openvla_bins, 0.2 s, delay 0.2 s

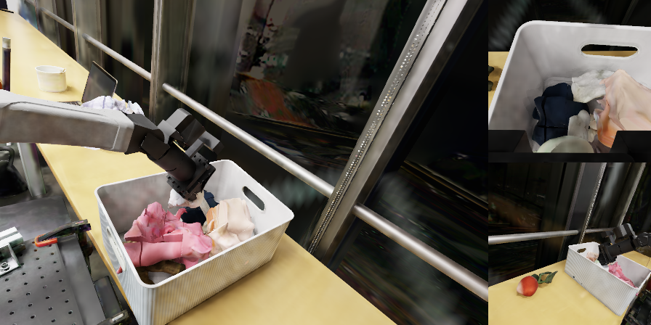R -135 91 668, 34 45 82, 68 49 -55, 27. Camera 560, 22 -84 -49

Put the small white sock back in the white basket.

128 128 128 128 128 128 55
